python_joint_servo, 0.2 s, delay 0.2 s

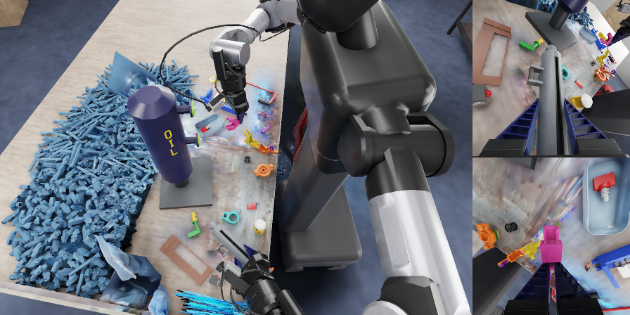R joints -29 -65 37 -125 -73 84 -60, 230 -204 85, -7 22 -97, 41 -88 -23, 10. L joints -9 85 -55 -88 -7 -45 9, 254 289 66, 31 -77 -55, -62 -61 50, 44. Camera 278 469 887, -3 -53 -85, -100 5 0
right.servo_j([-0.511, -1.134, 0.648, -2.174, -1.272, 1.466, -1.052])
right.gripper.move(0.010)
left.servo_j([-0.154, 1.485, -0.954, -1.540, -0.114, -0.790, 0.165])
left.gripper.move(0.044)

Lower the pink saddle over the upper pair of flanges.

right.servo_j([-0.598, -1.115, 0.526, -2.072, -1.564, 1.547, -0.890])
right.gripper.move(0.000)
left.servo_j([0.006, 1.533, -0.834, -1.621, 0.049, -0.821, 0.414])
left.gripper.move(0.000)
